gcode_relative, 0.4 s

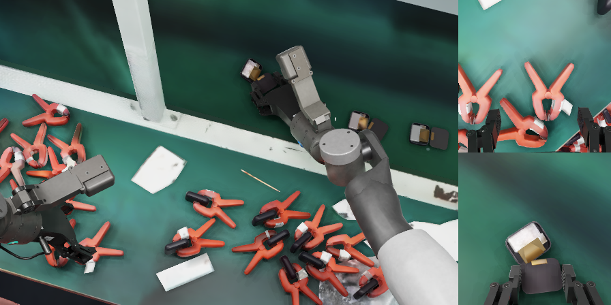R 651 88 19, 63 59 -50, 70 -72 2, 39. L 286 296 92, 25 -22 -94, -69 -73 -1, 72. Camera 111 3 1049, 35 10 -93, 28 -96 0

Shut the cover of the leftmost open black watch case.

T1 G91 G1 X-17.6 Y-1.0 Z5.1 A-9.8 B6.0 C-8.5 S32.0
T2 G91 G1 X-5.7 Y-8.4 Z-13.2 A0.4 B0.6 C-0.7 S72.4
